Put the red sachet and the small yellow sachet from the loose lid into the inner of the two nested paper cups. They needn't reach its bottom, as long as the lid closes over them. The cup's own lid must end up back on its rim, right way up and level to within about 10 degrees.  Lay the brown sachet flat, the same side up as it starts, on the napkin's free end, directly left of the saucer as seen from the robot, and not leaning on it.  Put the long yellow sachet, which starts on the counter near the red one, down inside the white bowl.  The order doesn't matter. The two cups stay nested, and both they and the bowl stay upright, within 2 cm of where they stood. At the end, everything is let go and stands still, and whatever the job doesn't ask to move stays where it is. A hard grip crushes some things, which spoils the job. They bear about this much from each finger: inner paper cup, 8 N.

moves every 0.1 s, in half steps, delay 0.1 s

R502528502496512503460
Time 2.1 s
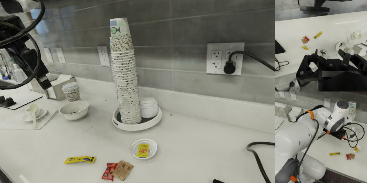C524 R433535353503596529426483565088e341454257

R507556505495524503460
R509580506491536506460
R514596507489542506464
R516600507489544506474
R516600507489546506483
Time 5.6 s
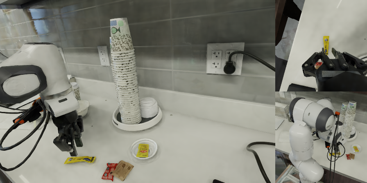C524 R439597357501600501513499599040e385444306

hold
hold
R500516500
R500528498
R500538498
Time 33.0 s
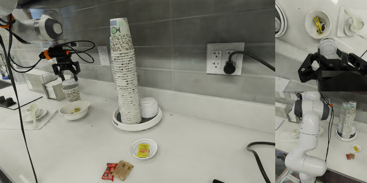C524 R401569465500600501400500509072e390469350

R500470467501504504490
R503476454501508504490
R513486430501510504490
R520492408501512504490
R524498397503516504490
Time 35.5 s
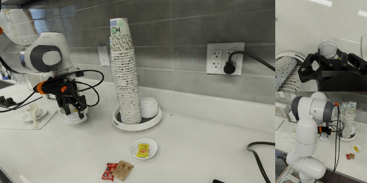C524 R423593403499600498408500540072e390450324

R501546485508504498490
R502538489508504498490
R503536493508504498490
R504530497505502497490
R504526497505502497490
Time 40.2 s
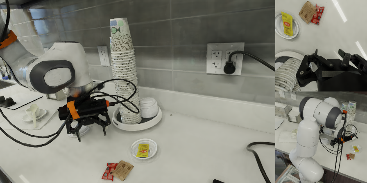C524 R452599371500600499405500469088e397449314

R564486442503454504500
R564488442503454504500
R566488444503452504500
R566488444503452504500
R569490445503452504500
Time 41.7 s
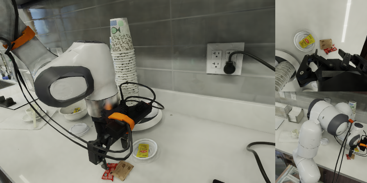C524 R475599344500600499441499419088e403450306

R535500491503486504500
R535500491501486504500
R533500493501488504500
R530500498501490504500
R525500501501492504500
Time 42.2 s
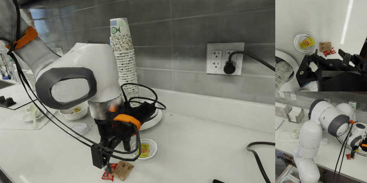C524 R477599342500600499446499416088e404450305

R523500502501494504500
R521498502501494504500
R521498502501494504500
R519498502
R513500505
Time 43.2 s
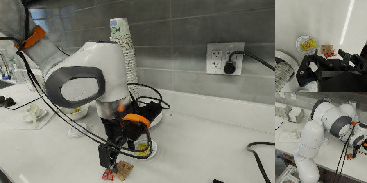C524 R481599342498600499449498414088e407451305

R496498499
R498498498
R498498498
R498498498
R498498498
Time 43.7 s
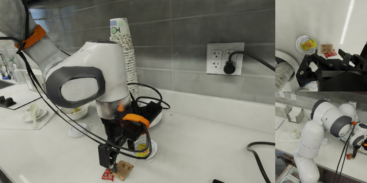C524 R481599343498600499449499414088e407451305

R498498498
R498498498
R498498498
R498498498
R497512496500500500487
R497524496500500500487
R497534496500498500490
R502532500
R506534501
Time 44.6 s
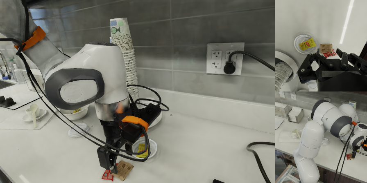C524 R479601342496600499449497414076e408452305

R513534502
R515534501
R516534501
R516534499501498494500
R518534498501498494500
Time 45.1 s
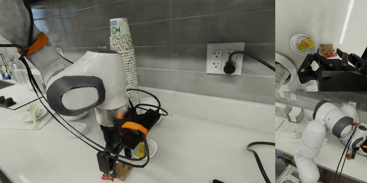C524 R478604342496600499449497414076e410453305

R518528498501498494500
R518524498501498494500
R518518500499498494500
R518514500499496494500
R518512500499496494500
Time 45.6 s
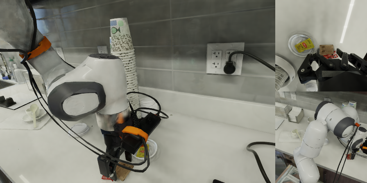C524 R478606342496600500449498414076e412454306

R518512500499496494500
R516512501
R511510502
R507508503
R503502505
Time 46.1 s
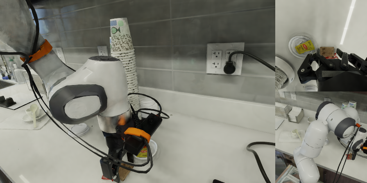C524 R480608342498600500451499413076e413455306

hold
hold
hold
R497498496
R497498496
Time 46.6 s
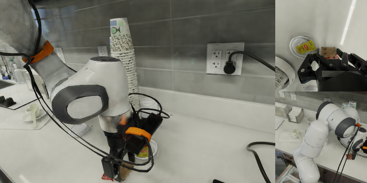C524 R480608342498600500451499413076e414456307

R497498496
R497498496
R498498498
R498498498
R498498498500500500460
R498498498500500500460
R498498498500500500460
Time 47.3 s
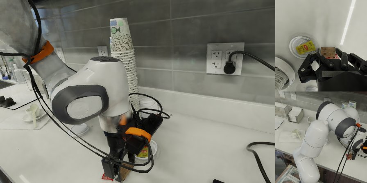C524 R481608342498600500450499413064e414456307

R498498498500500500460
R496498499500500500460
R496498499500500500460
R496498499500500500460
R496498499
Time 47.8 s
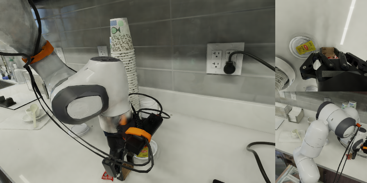C524 R480608342498600500450499413057e413456307

R496498499
R496498499
R498498498
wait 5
R498474502
R495450505
R480436514
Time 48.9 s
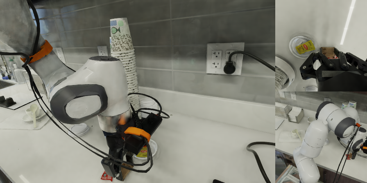C524 R481607342499600500450499413057e411454306

R464428522
R443434532501498504490
R429444541
R418458547
R413468552
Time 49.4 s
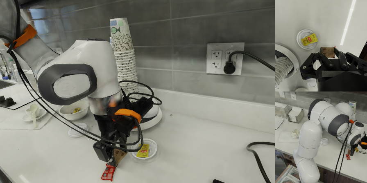C524 R475597347501600499452500412057e403449305

R411476555501500506490
R413480556
R415482556501498506490
R415482556
R417480555
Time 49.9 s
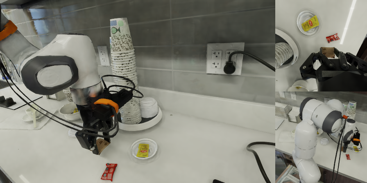C524 R459594357500600499454499411057e393446307

R417480555
R417480555501500504490
R417480555
R415480556
R417480555501500504490
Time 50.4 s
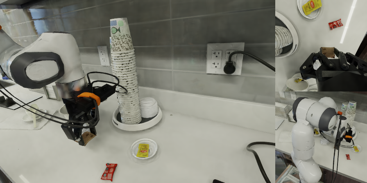C524 R446592367500600499455499411057e387444308

R418478557
R418478557501498504490
R418478557
R418480557
R418480557
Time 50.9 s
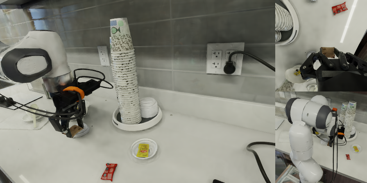C524 R432590377500600499457500410057e381443308

R418480557501500504490
R418480557
R416480558501498506490
R416478560
R416478562
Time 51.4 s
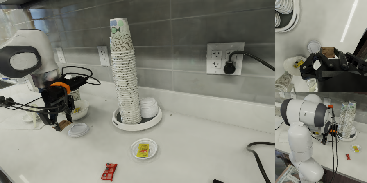C524 R418588385501600500459500409057e377443309

R417476566499500506490
R418476567
R418476569499498506490
R418478569499498506490
R416480570499498506490
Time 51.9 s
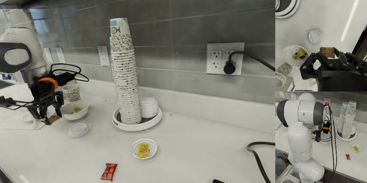C524 R404585394501600500460500408057e374443310

R416482572499498506490
R416486572499498506490
R417488574497498507490
R417490574497496507490
R417492576497496507490
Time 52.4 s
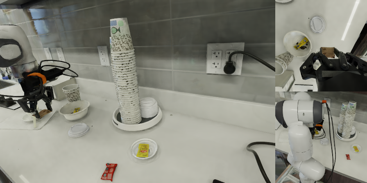C524 R390582404501600501461501408057e373443312

R417492576497496507490
R415492576497498507490
R415492574495498507490
R415492574495498507490
R415492574495496507490
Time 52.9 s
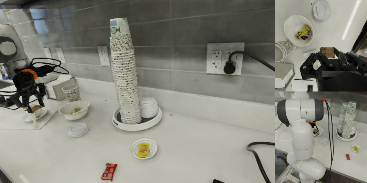C524 R377580413502600501463502407057e374445317

R415492576495496507490
R413492577495498507490
R413492575495498507490
R413494575495498507490
R413494575495498507490
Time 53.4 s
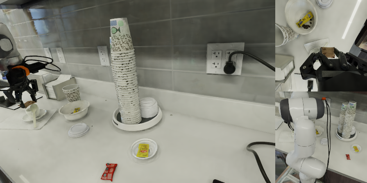C524 R363578423501600501465501407057e376448324

R415494574495498507490
R415494574495498507490
R415496574495498505490
R417498574495498505490
R417498574495498505490
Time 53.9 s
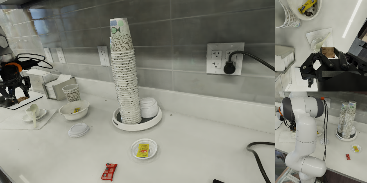C524 R349575433501600502466502406057e377452332

R419500573495498505490
R421504573495498505490
R421508573495498505490
R423518573495498503490
R427528572495498503490
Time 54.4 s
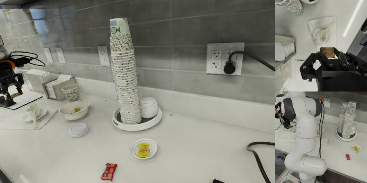C524 R335573443500600502468502405057e375457341

R439542561493498504490
R449552553493500504490
R467566541493500504490
R478578535494502501490
R487590527
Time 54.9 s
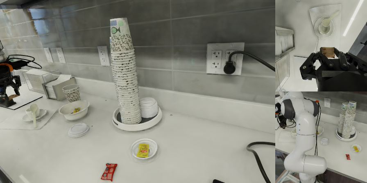C524 R326580449499600501470501405057e373465350

R489598525
R488600523
R488594523
R488582523
R490560522
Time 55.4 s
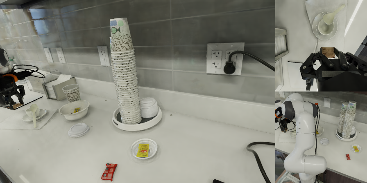C524 R326594449500600499469499405057e373471356

R490550522
R490544522
R490544522
R490544520
R492544520
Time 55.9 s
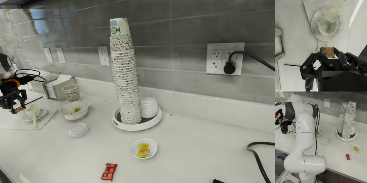C524 R326599450500600499469499405057e373474358

R492544520
R492544520
R491540518
R491534518
R491530518
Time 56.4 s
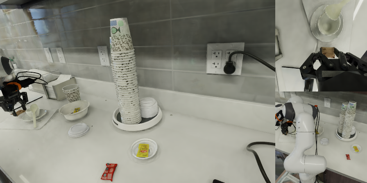C524 R326603450500600499469499405057e373476359

R491524518
R491522518
R493522518
R493524518
R493522516
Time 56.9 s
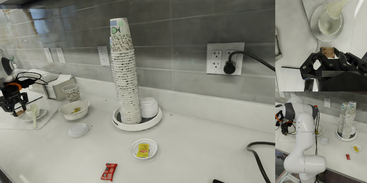C524 R326604451500600499469499405057e372477360

R494518511
R495510507
hold
R500496500
R502494498
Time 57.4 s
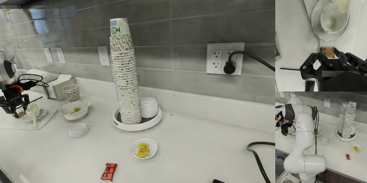C524 R325607453499600499469499405057e372480362

R501494496
R501494494
R501494494
R503494493
R503494493
R503494493
R503496493
R503494493500498500515
R503496493498498500515
R503494493498498500515
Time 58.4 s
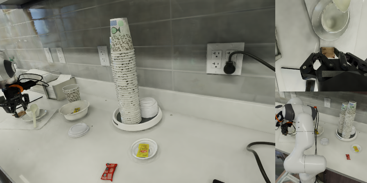C524 R325606453499600500469499405060e372479362

R501492494498498500509
R501466494498500500500
R501440494
R500418492498502502500
R502404487
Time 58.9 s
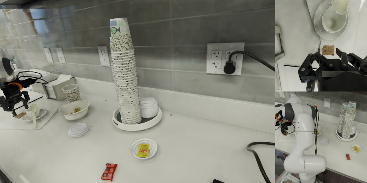C524 R325600454499600502468501405072e371476359

R503400485494504501500
R505402483494502501500
R510410480494502501500
R513418475495502503500
R522436469493504504500
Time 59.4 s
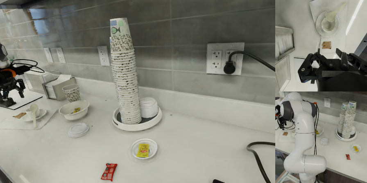C524 R325582454500600502466502406072e371468353

R529448464493506504500
R542466455493510504500
R551476447495514503500
R561490439495518503500
R566498434496520503500
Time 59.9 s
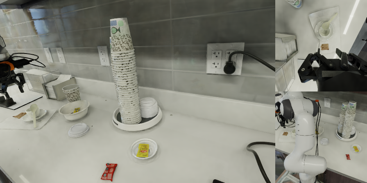C524 R333576448500600500459500409072e373461346

R567504436499522504500
R565506436501522504500
R565506438503522504500
R563506438503522504500
R564504440503524504500
